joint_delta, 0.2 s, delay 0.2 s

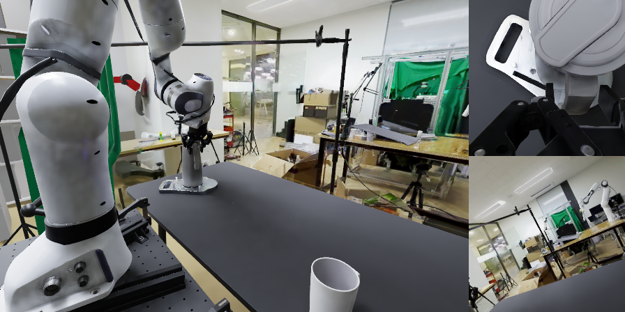R joints 4 18 32 -132 30 164 107, 470 371 205, 9 42 -91, 98 -20 0, 48. Camera -21 -492 456, 62 74 -27, 77 -64 0

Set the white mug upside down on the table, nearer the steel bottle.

R432322493439544335387536
